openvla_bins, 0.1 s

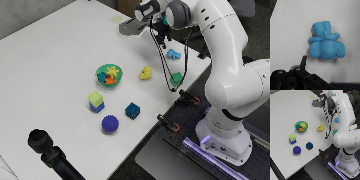R 204 -282 1317, 43 75 50, -46 66 -60, 87. Camera 955, 0 -61 -79

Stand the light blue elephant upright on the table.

132 135 133 128 128 128 255
